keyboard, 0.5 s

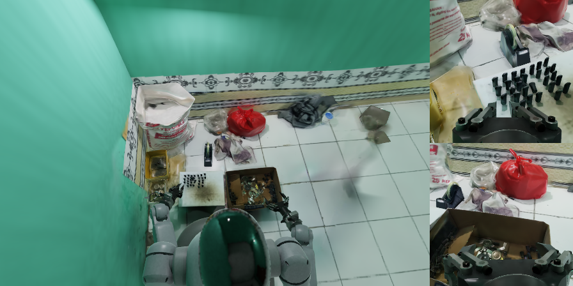R 347 1279 283, -27 55 79, 94 -2 33, 97. L -220 1378 372, 28 66 70, 93 1 -37, 20. Camera 1534, 0 90 44, 100 0 0

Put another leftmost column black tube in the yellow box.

L> d7 f15 w16 x14
